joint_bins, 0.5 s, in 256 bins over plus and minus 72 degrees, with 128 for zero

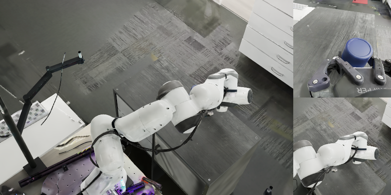R joints -27 58 22 -81 32 107 47, 636 77 391, -20 80 -57, 97 25 0, 67. Camera -337 -623 2017, 38 43 -82, 75 -66 0

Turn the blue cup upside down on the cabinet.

129 128 127 128 129 128 128 78
